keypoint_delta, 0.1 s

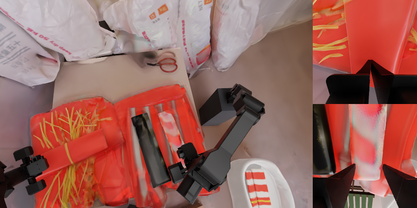R 131 670 -30, -7 100 1, 94 6 34, 54. L -527 714 -28, -7 96 27, 39 28 -88, 0. Camera 1184, -1 94 35, 100 1 0

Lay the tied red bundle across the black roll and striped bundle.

R489485521500497503472499514 L499515501502500498502500499
